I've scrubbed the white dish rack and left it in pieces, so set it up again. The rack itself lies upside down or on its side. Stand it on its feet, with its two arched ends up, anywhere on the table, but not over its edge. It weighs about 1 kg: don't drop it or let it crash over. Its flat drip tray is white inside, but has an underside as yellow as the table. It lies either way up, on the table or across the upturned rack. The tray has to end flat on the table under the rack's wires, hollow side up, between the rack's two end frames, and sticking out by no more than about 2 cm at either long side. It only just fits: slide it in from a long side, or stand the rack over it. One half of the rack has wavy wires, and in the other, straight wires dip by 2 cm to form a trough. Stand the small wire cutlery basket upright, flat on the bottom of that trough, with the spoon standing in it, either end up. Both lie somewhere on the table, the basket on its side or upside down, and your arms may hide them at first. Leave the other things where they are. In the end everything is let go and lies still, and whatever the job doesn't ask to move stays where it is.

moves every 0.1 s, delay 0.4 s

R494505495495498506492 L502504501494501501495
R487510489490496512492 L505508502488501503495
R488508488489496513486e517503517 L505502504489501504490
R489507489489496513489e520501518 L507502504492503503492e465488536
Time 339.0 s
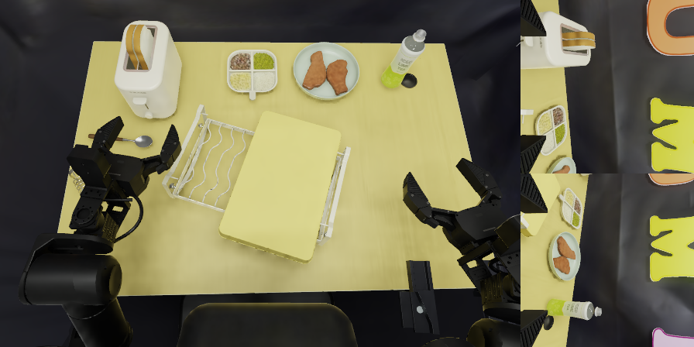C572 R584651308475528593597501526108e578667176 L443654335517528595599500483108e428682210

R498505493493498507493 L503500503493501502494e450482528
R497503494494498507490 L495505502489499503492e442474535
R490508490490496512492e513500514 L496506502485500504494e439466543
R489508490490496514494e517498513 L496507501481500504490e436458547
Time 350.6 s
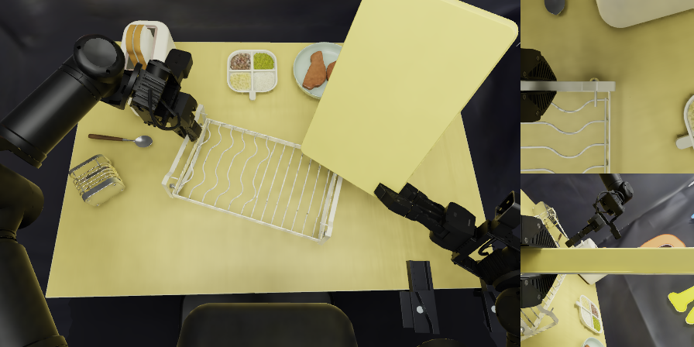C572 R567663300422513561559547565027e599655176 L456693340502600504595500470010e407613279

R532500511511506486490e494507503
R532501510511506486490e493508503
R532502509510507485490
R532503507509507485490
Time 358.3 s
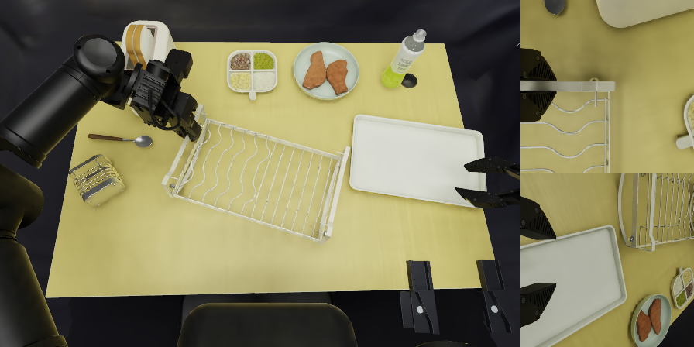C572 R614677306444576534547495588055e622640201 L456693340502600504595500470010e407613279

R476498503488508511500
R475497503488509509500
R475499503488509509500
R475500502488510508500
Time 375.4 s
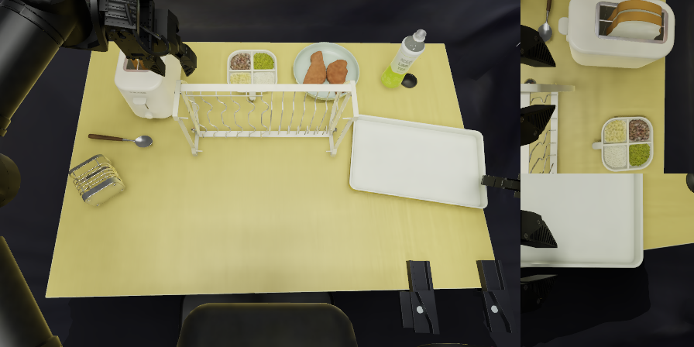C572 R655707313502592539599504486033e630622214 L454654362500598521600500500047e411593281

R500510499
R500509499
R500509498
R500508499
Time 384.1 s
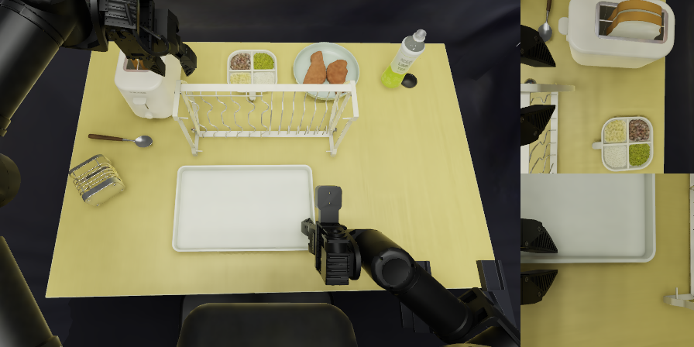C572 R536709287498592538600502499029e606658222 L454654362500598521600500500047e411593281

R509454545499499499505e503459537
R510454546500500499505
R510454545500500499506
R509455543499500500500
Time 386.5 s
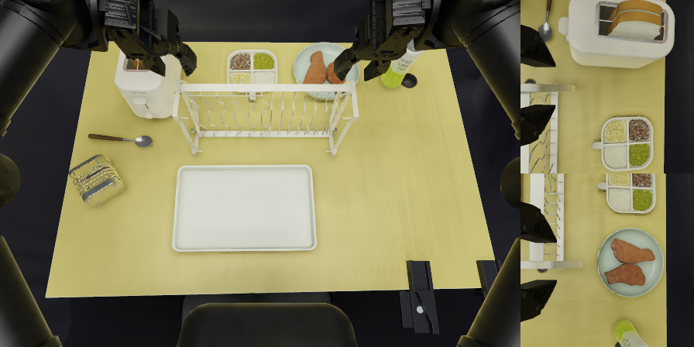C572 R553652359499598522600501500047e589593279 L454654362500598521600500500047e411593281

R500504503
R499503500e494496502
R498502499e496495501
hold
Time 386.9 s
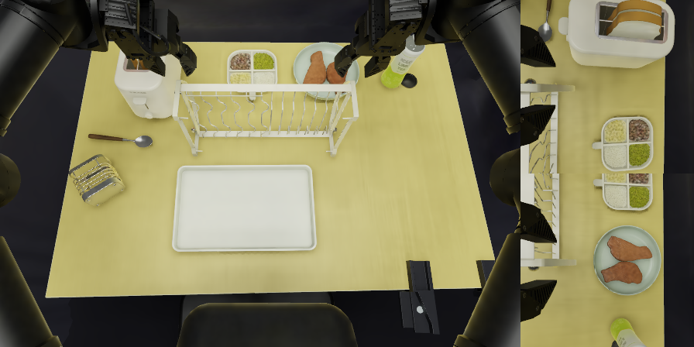C572 R553653361500598522600500499047e586593281 L454654362500598521600500500047e411593281

hold
hold
hold
hold
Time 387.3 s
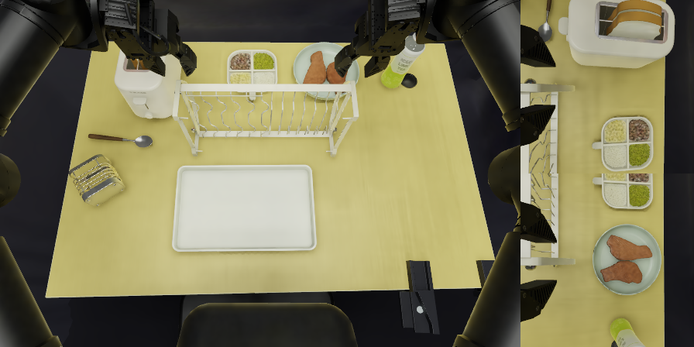C572 R553654361500598521600500499047e585592281 L454654362500598521600500500047e411593281

hold
hold
hold
hold
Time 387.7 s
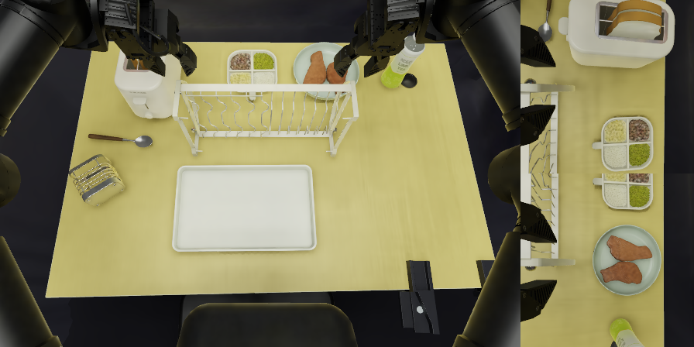C572 R553654361500598521600500500047e585592281 L454654362500598521600500500047e412594281

hold
R500513503499500500486 L501513503499500500487
R501524506499500500486 L501524505499500500487
R502522504499500500489 L500523503499500500489
R501518503 L500518502500500500495
R500516504 L501516504
R500516503 L502517502
R500513502 L501514502
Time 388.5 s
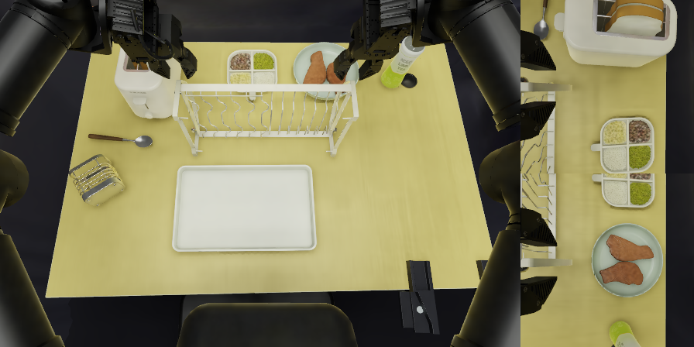C572 R553660363500598520600500500035e583594282 L454660363499598521600501500036e413596282

R500510502 L501511502
R500509502 L500509501
R500508502 L500508501
R500508502 L500508501
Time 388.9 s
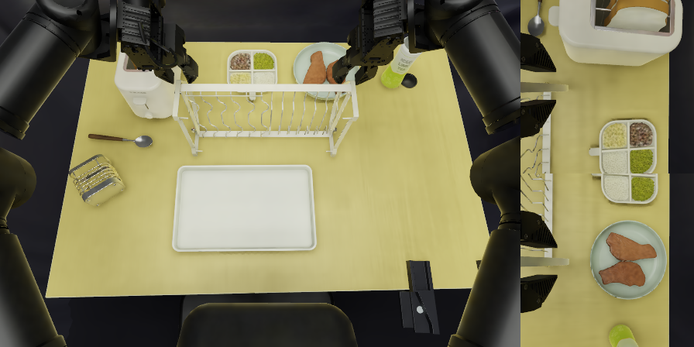C572 R553666364500598520600500500034e582597283 L454666365500598521600501500035e414598282

R500507502 L500508501
R500506501 L500507501e502509501
R500504501500500500466 L501504501500500500466e502507501
R500502501500500500466 L502503499499500499466
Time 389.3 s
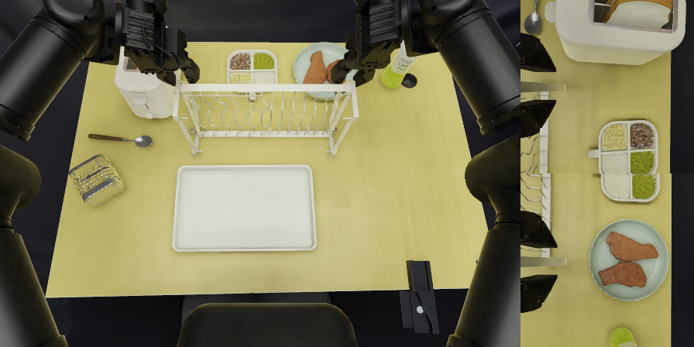C572 R553669365500598520600500500034e581598283 L454669366500598521600501500035e414600283

R500500500500500500476 L501501499500500499475
R500500499500500500491 L499501500500500500490
R500500499500500501491 L499501500500500500490
R499501500500500501491 L499501500500500501491
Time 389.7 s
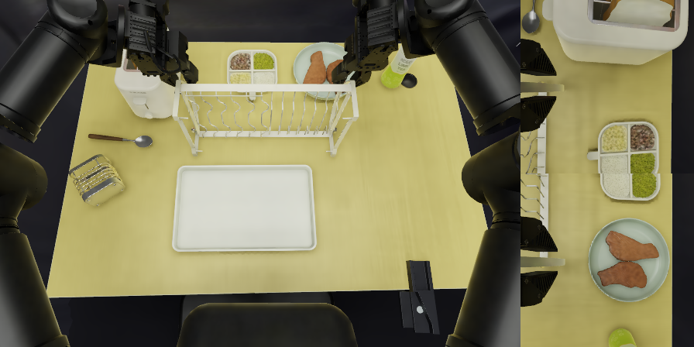C572 R553671366500598521600500500010e581598284 L455670366500598521600500500011e415602283

hold
hold
hold
hold
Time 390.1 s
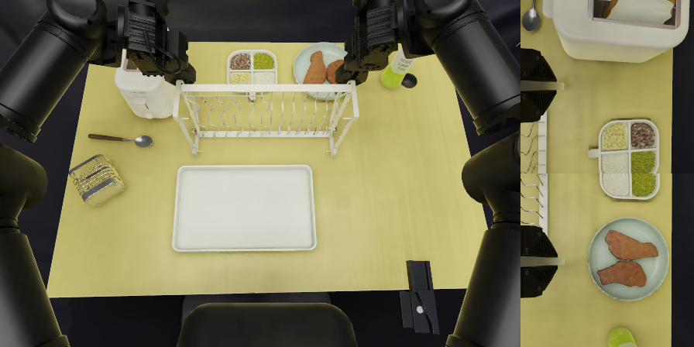C572 R554671365500598521600500500010e581599284 L455670366501598521600499500010e414602283

R499489498501500500491 L499489498501500500491
R499477496502500500491 L498477496502500500491
R497466489508500500491 L497463486509500500490
R498470490509500500491 L499471490509500499490
R499467480511499500491 L500469481511501499490
R498469475515500500491 L498472474514501500490
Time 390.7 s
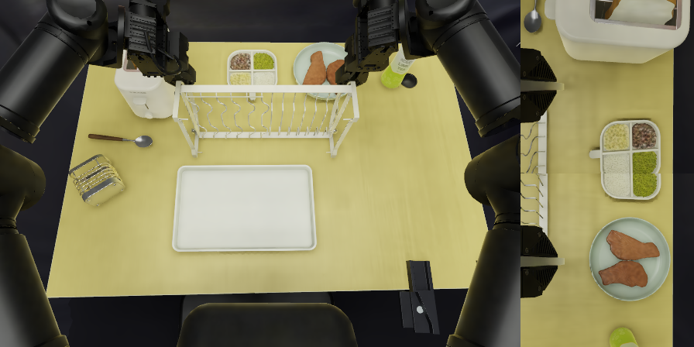C572 R553669364500598520600500500010e585598282 L454668364500598521600501499011e410601281

R496469472518499500491 L497471470517501500490
R497479477514499500491 L499481475513501500490
R496485474514499500491 L498488473513501500490
R495488470517500500491 L496490469516500500490
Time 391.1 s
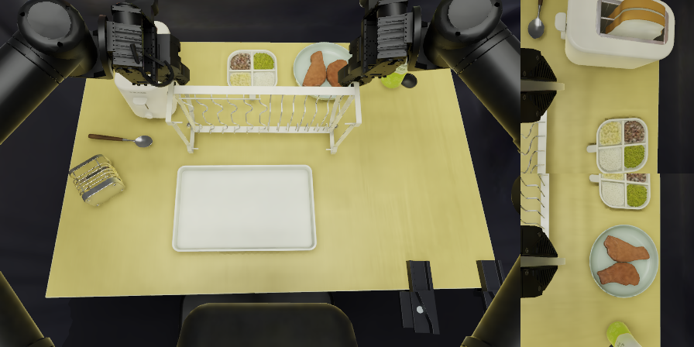C572 R552657357500593536600500499010e600598273 L453656357500593537600500501011e396600272

R496491475513500500491 L498494474512501500490
R496493475512499500491 L498497473512501500490
R496492471517500500491 L495495470516500499490
R496495475512500500491 L497498474511500499490
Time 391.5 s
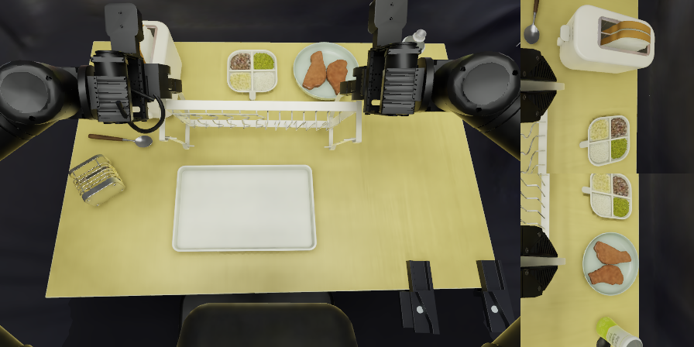C572 R550652346500583555600501500010e614600261 L451650346499583556600500500011e382603259

R496500474512499499491 L497501474511500500490
R496499471517500499491 L495501471516500500491
R496502473511500500491 L497503473510500500490
R496507472510499500491 L497508472509500500490
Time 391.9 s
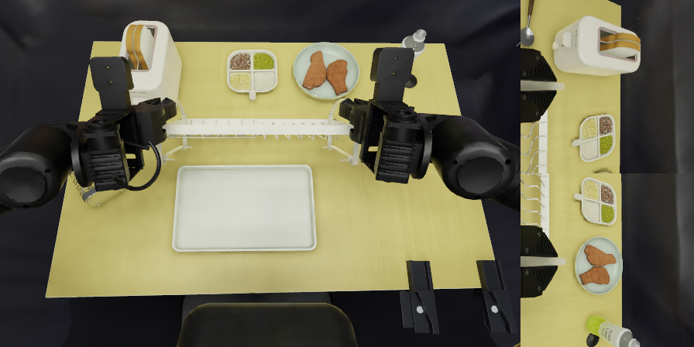C572 R549651336500573569600501500010e622604251 L450650336500572570600500500010e373607246

R496503471516500500491 L495504471516500500490
R496507472511500500491 L497508472510500499490
R496514470509500500491 L497514472508500499491
R496509470515500500491 L495510471514500500490
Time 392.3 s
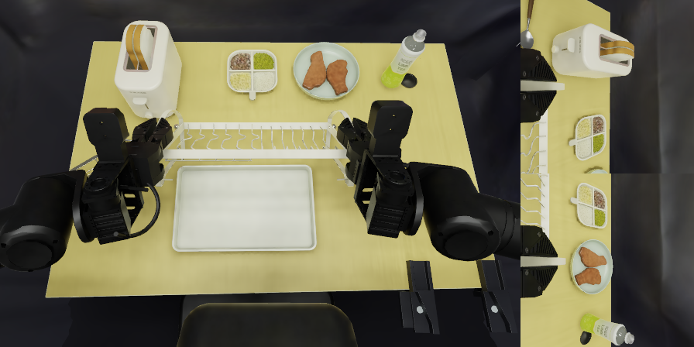C572 R547650327500557582600500500010e625609244 L448649326499556583600501500011e368611234

R496514472509500501491 L496515472509500499491
R496519471508500501491e498527490 L496521472508500499491
R495515470514500500491e495534489 L495516472513500500491
R496519473510500500491 L495521474508499500491
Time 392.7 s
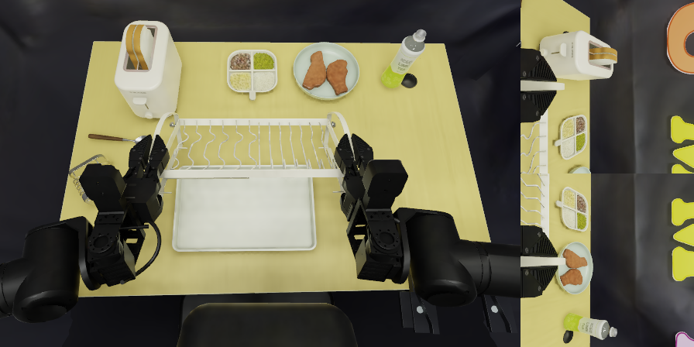C572 R545651316500537593600500500010e626616239 L447651315500536593600501500010e366615224

R496522473509500500491 L495524475508499500491
R496519472513500501491 L495521474513500500491
R496521474511500501491 L496522476510500500491
R496523474511500500491 L496524477510500500491
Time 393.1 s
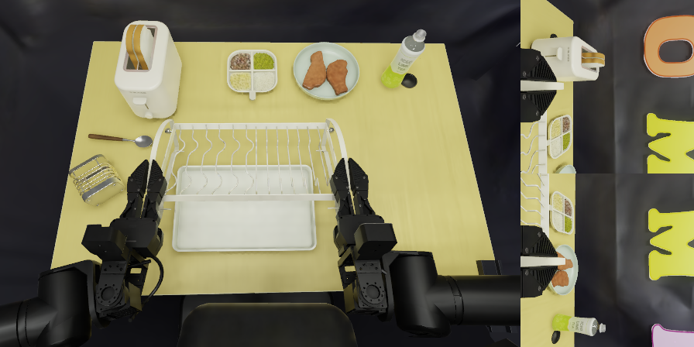C572 R544658305499523597600499501010e625627235 L445657304500522598600501500010e366619220

R496519475513500500491 L495521478513500500491
R497522475511501500491 L496523480511500501491e508532482
R498513485506500500491 L496513488507499500491
R498510489505500501491 L496511490506499500491
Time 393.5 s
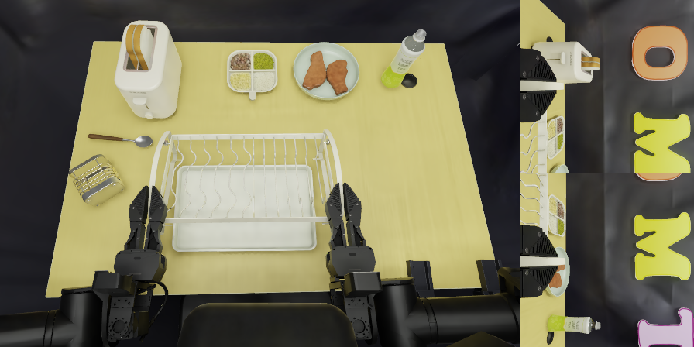C572 R542664296499503600600500501010e621638230 L443664294499503600600500501010e368627223

R498507489507500501491e492514483 L497508491507499500491
R498508489507500500491e491514482 L497509492506499500491
R499506491505500500491 L498507494505500500491
R499505493505500501491 L498505496505500500491
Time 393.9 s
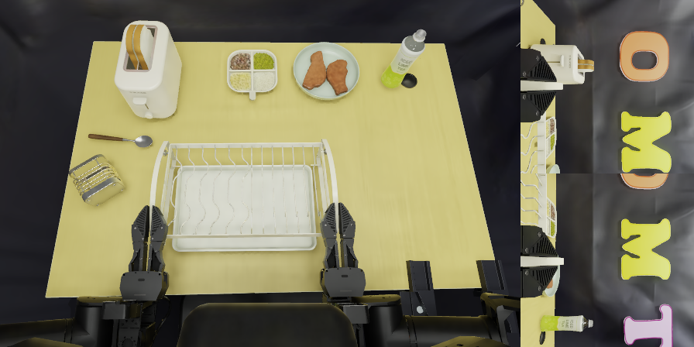C572 R541671289499492600600500501010e618647222 L442670287500492600600500500010e371637220

R499503494504500501491 L498503497504500500491
R499502494504501500491e494508483 L498503497503499500491
R499502494504501500491e494508479 L499503497504499500491
R500503494504501501491 L499503497504500500491
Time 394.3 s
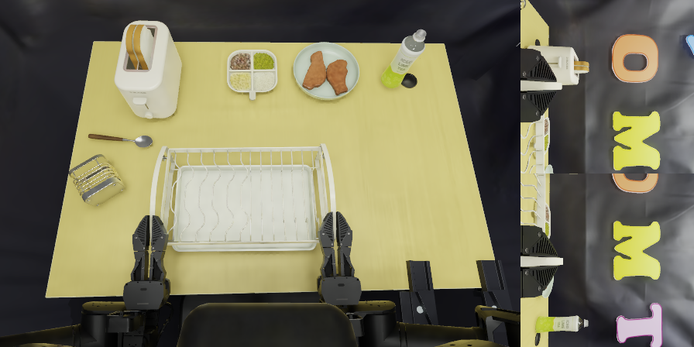C572 R541674285499485599600500501010e615652216 L442674283500485599600500500010e373642214

R500501496503500501491 L499501499503500500491
R499498498
R500497499e498501492 L500498503
R500496500e498501492 L500497503
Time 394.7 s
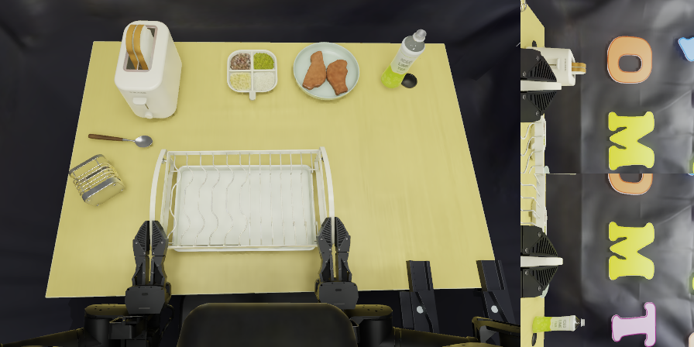C572 R540677282499482598600499501010e613654212 L441676281499481598600501501010e375645211

R500497500 L500497503
R500497500 L499497503
R500497499 L500498502
R500497499 Le501501496
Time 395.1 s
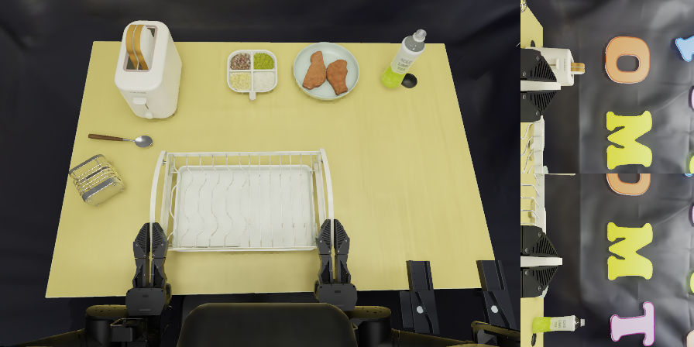C572 R540677282499481598600499501010e612655210 L441677281500480598600501501010e375646210

hold
hold
hold
hold
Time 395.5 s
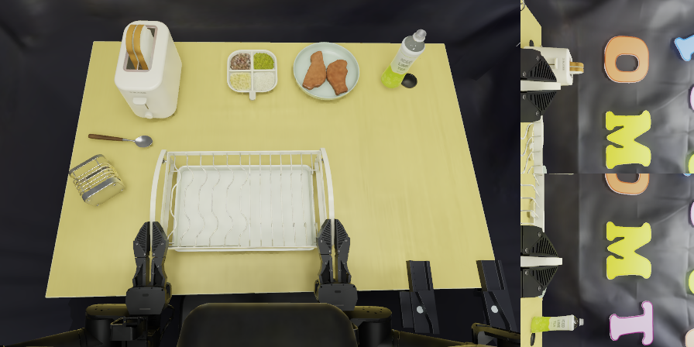C572 R540676282499480598600500501010e612655209 L441676281500479598600501500010e375646210

R499508500 L499508500
R499515501 L499515500
R499517501 L499517500
R500513501e490508482 L500512501e508510485
R500511500e490507477 L500509501e508509482
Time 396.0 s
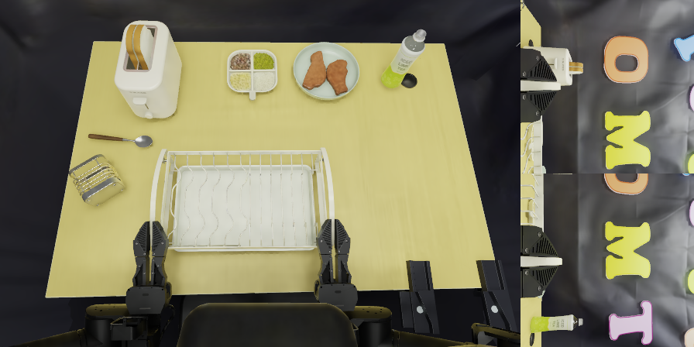C572 R540677282499479598600500501010e611656209 L441677281499479598600500501010e376647209

R501510498 L499509499
R500509499 L499508499
R500508500e491505486 L500508500
R500509501e490506482 L500508500e508508485
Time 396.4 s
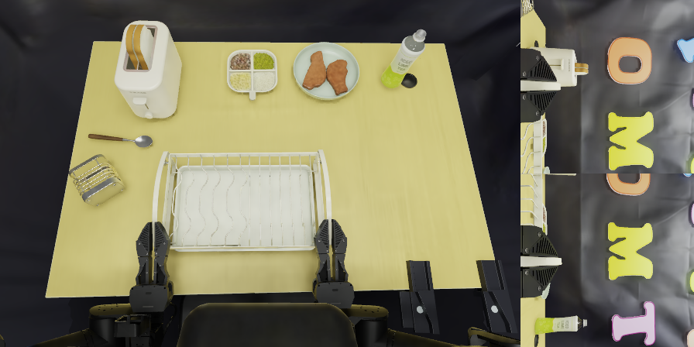C572 R540682283499479598600500501010e609658206 L441682282499479598600500501010e379651206

R501509500 L500508500e510508481
R500507499 L498506498
R499505499 L499505498
R500504499 L500504498
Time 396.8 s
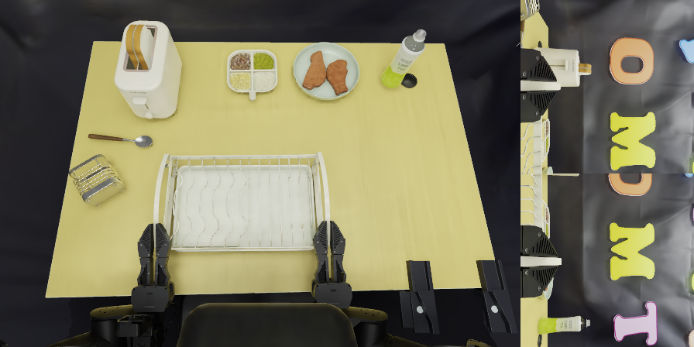C572 R540685283499479598600500501010e606660201 L441685282499479598600500501010e381653203

R500504499 L500504498
R500504499 L500504498
R500504499 L500504499
R500503499 L500503499
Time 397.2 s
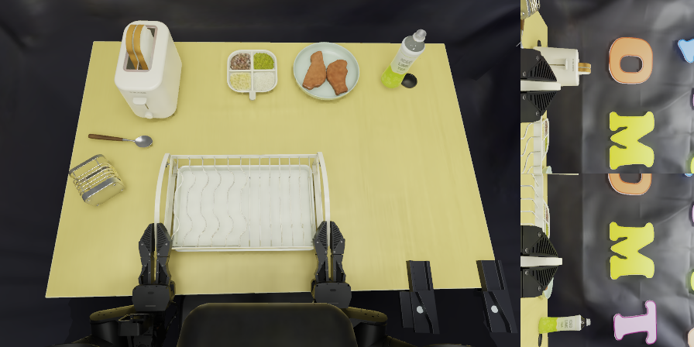C572 R540686283499478598600500501010e605661199 L441685282499478598600500501010e382654200

R500503499 L500502499
hold
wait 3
R500500500501500500514 L500500500501500500514
R500499500501500500513 L500500500501500500508
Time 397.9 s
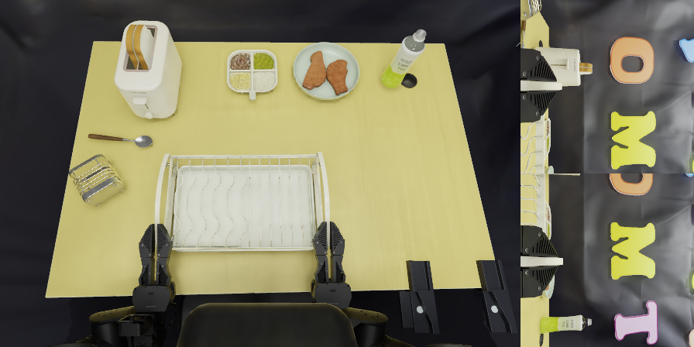C572 R540686283499479598600500501010e605661199 L441686282499479598600500501010e382654199

R500497501501500500530 L501498500500500500523
R501495502501501500524e496500486 L501498499500501500518e504501487
R501482498500500500516e502493479 L501494498500501500521e503498483
R504470493500501501506 L498491496500499500513
R503470493 L501488497500500500507
R492475500497494503500 L500478494499499500500
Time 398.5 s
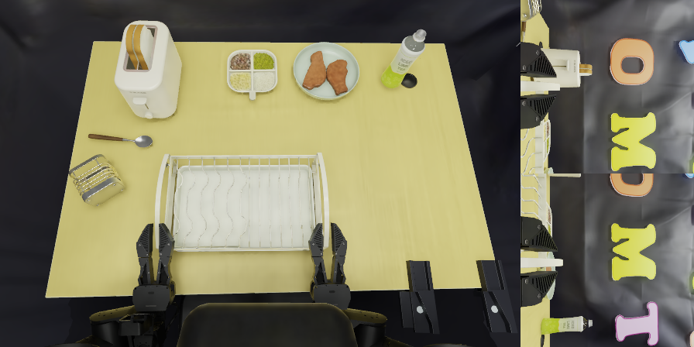C572 R539686282498479598600499502035e605660197 L441685282500478598600500500029e382654198

R483476507493488506500e517482499 L499468491497499499500e486475487
R478480511492485507508e517484504 L497475495493497497507e489476484
R479486513491486507508 L493488500489493496507
R478488516492486507512 L492495504488493496523
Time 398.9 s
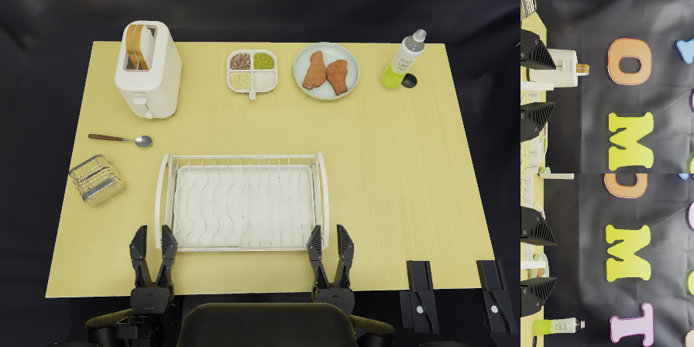C572 R537676280495482598600502506040e609655193 L440681280498479598600501503041e381650194

R477486515492485507509 L493497505488493495519
R477487515492485507512 L493498505488493496524e499490487
R477486515492485507508 L494498505488493495515e500491484
R476486516492485507511 L491499506488493495509
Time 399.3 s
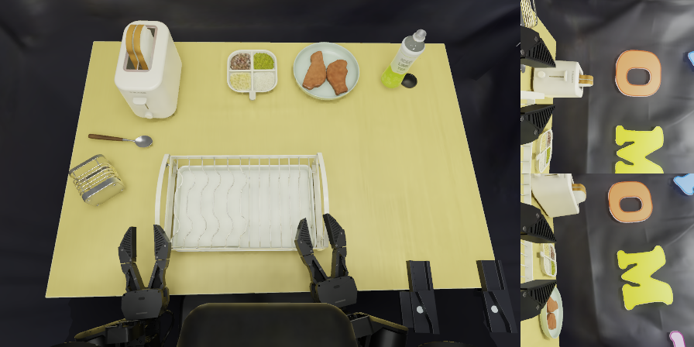C572 R526671286472496596594517528050e616649198 L436675280486496599599496513055e377642191

R477485516493485507508 L491498507488493495500
R477485517493485507511 L490498509488493496500e499492492
R478485517493486507508 L489497510489493496500e501494489
R477484518494486507511e504494517 L483499511489493495500
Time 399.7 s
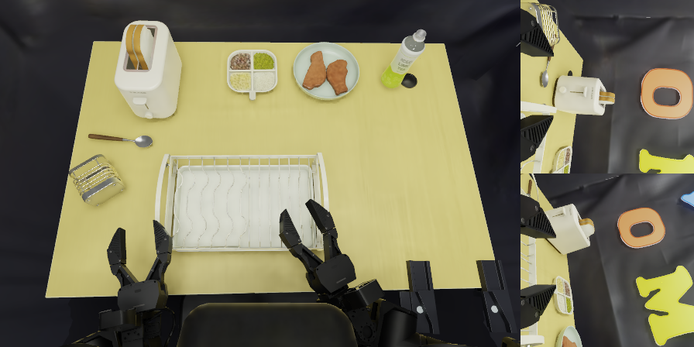C572 R516668290453504588585531543061e620645204 L433676282477513596597494524074e376639189

R477484518494485506508 L480499514489493495500
R479484519493486506511 L484497514493495497512e499495496
R479483519494486507508 L490495512497498498512e505500486
R478483519494486507512 L482503512495496498515
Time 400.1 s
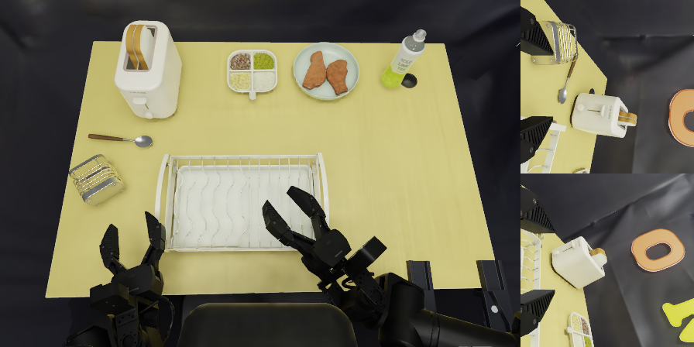C572 R505665295434509574569547556072e622641213 L427678285467533588593494537074e375637188

R478484521493486507509 L476506517494496498509
R480483520494487506511 L474508520494496498505
R483485520496489505508 L474513520494496498500e502503497
R487488516497492504505e488512517 L480511517496497499500e506509491
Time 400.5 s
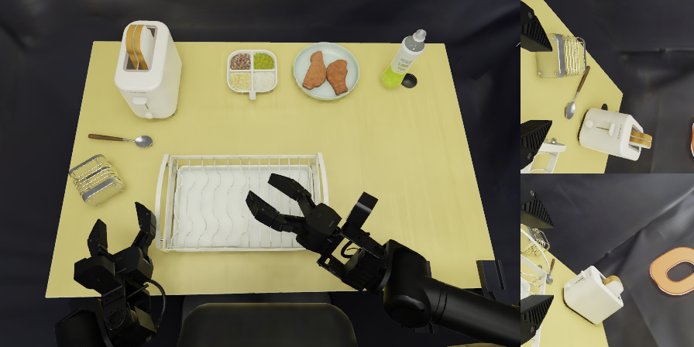C572 R495661300418511556550561561084e622641221 L420680290462545581589495544086e374634189

R486489516496492505508e485513518 L479512515496496498505
R485489515495491505507 L480516515496496498505
R487489517497492504505 L481515515496497499500
R493492512499496502500 L490508510e504508498
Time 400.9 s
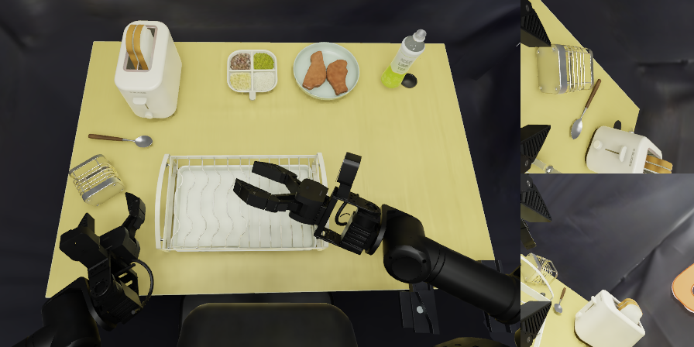C572 R487657305408508539533571562095e618644230 L410686296459554573586497550091e372634191

R495495509498497502507 L492505509499499499513e505509495
R494496507498495502506 L491507507499498498512
R494496509498496502505 L491507508499499499510
R495495508499497501500 L493507506499499499505
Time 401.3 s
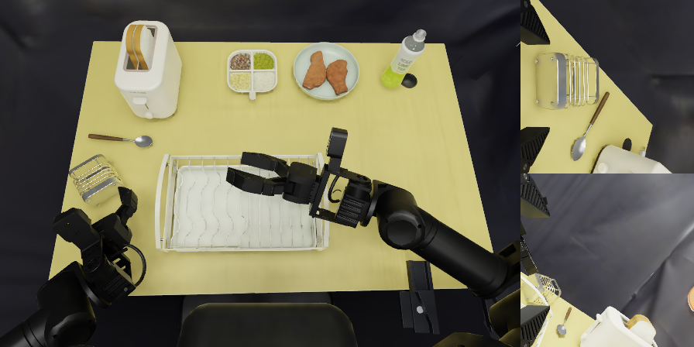C572 R482654309404505528521577561101e613648237 L404692300457560568584500554095e373636193

R495496506499498501500 L495505506
R496496506499498501500 L496504505499500499500
R497498505499498501500 L496504504
R497497506499498501500 L496503505500500499500e504507497
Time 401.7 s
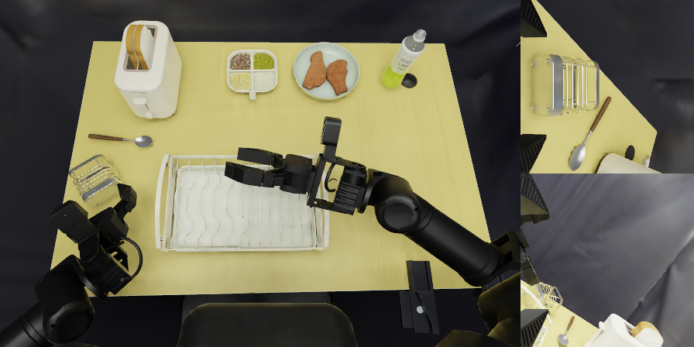C572 R479653310402503521515580559107e610649241 L400696302456562565582500557108e374638193

R497497506 L496504505499499499500e505508496
R498497505500499501500 L497501504
R500499503 L499498503
R500500503
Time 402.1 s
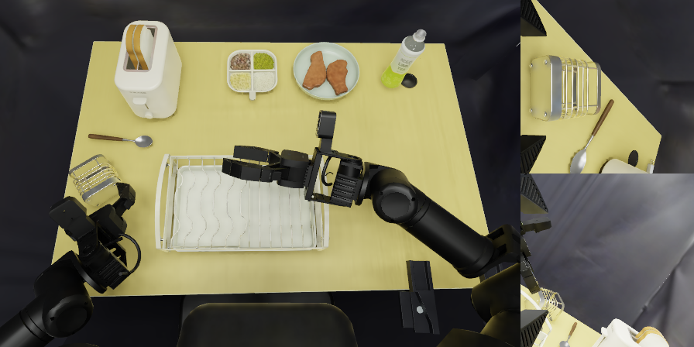C572 R477652311402502517511581557107e608649244 L399698303456564563582501557108e374639194

R500499503
R501499503
R501499502
hold
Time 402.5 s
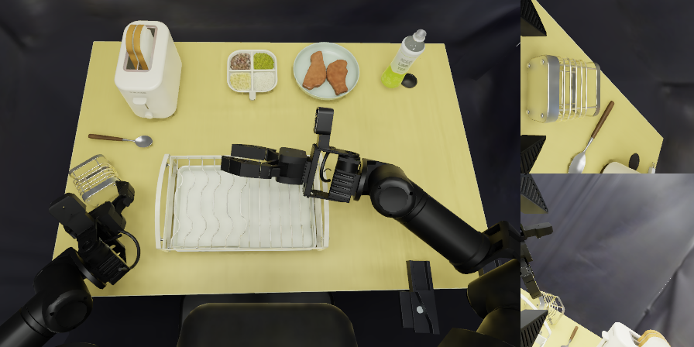C572 R477652311401501516510582557107e607649245 L398699304455564562581501558108e375641194

hold
hold
hold
hold
hold
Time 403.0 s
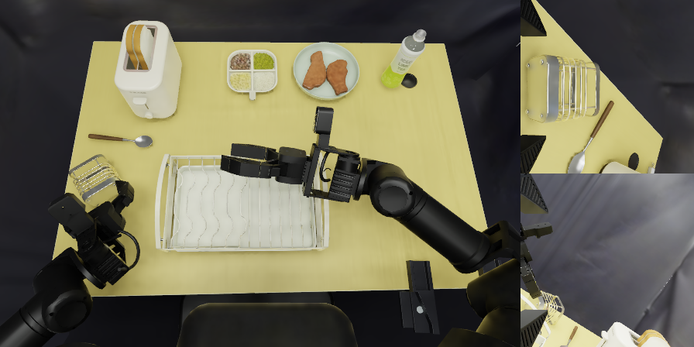C572 R477652312401501516510582557107e607649245 L398698304455564562581500558108e375641194

L495508508
L490515515
L491511511
L493510510500501500500
L494511511
L491512510
L495506507e504508501
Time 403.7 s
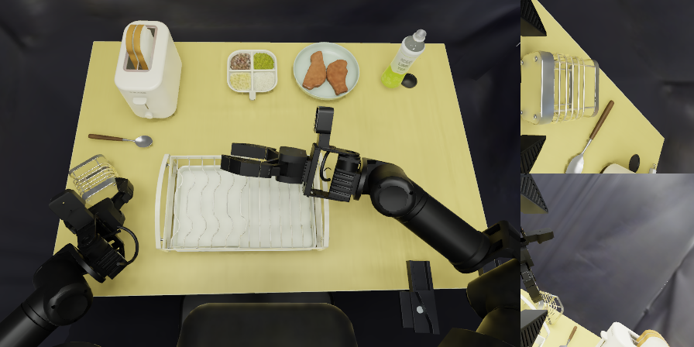C572 R477652312401501516510582557107e607649245 L395702308456564562582500558108e375643195

L496505505e504507501
L496505507
L495505507
L496505505
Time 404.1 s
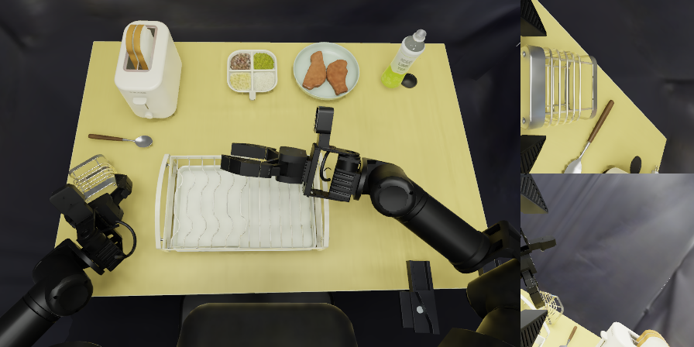C572 R477652312401501516510582557107e607649245 L394706311457565563582500557108e376644197

L496505505
L496505505
L497505505
L498503503500500501460
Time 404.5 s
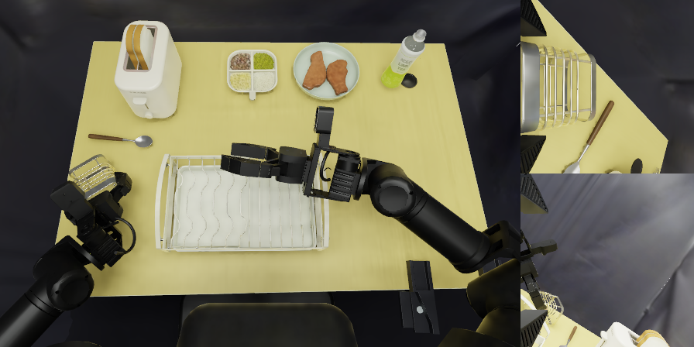C572 R477652312401501516510582557107e607649245 L392708314457565563582500557108e377646198

L499501501500500501460
L499500501500500500460
L499500500500500500460
L499500500500500500460
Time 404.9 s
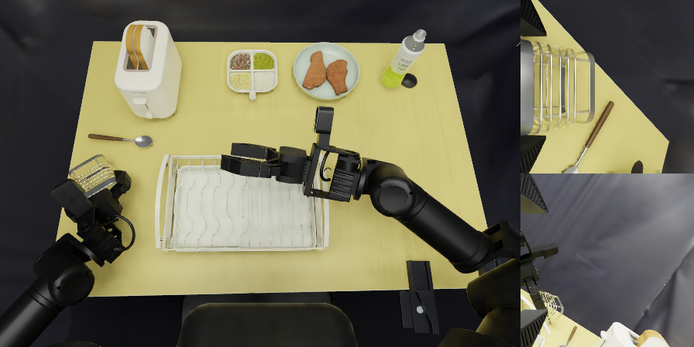C572 R477652312401501516510582557107e607649245 L391710315457564563582500557105e378647199

L500500500500500500460
hold
hold
hold
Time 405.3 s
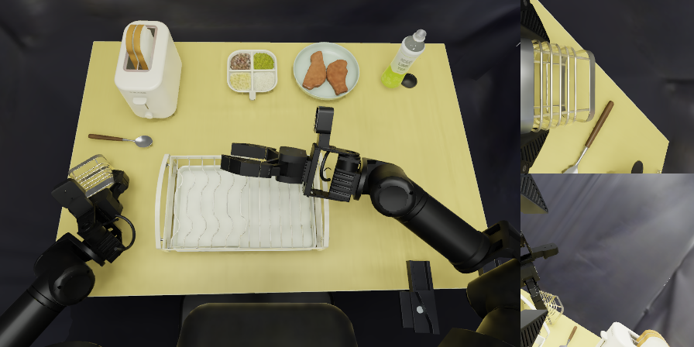C572 R477652312401501516510582557107e607649245 L391710315457564563582500557096e377647199

hold
L500485500
L500470500
L500466503
L506467503503506502490
L512466502504510503490
L511471501504509503490e496487490
L514476501504511503490e499491486
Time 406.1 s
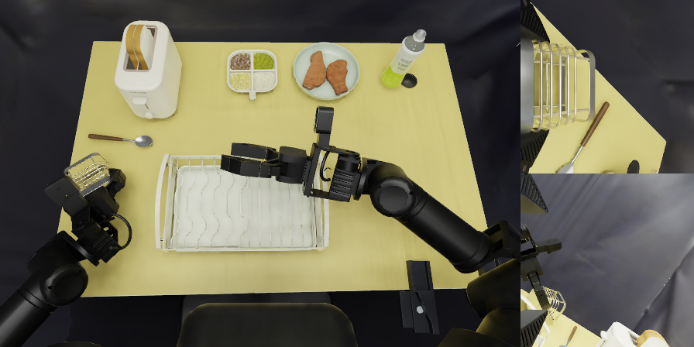C572 R477652312401501516510582557107e607649245 L391702315457565563582500557096e375643198

L519478501505515504490
L521476501506517505490
L520478500506516505490
L519479500506516504490
